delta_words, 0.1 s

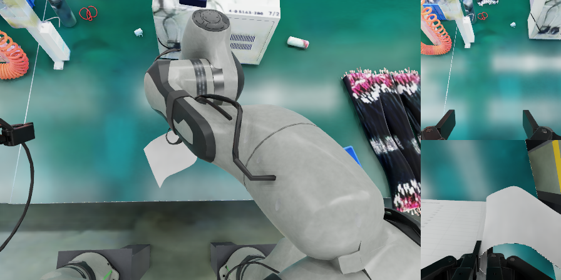R -16 736 308, -14 98 -11, -30 -15 -94, 11. L -366 546 181, -1 86 50, 100 0 3, 88. Camera 1047, 8 96 29, 100 -8 0

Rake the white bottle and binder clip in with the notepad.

R left 30 up 9 away 8 cw 3 tipleft 8 close 11
